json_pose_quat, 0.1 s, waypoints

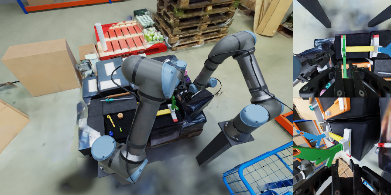R 390 -212 97, -45 74 -50, -12 -61 -78, 41. L 407 -128 228, -1 -1 -100, 0 100 -1, 28. Camera -264 245 1146, 59 -12 -79, -22 -98 -1
{"right": {"position": [0.390, -0.212, 0.097], "rotation": [0.440, -0.865, -0.050, 0.235], "gripper": 0.041}, "left": {"position": [0.407, -0.128, 0.228], "rotation": [0.005, 0.002, -1.000, 0.004], "gripper": 0.028}}

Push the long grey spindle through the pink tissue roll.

{"right": {"position": [0.390, -0.211, 0.097], "rotation": [0.436, -0.867, -0.046, 0.235]}, "left": {"position": [0.427, -0.088, 0.239], "rotation": [0.017, 0.049, -0.999, 0.010]}}
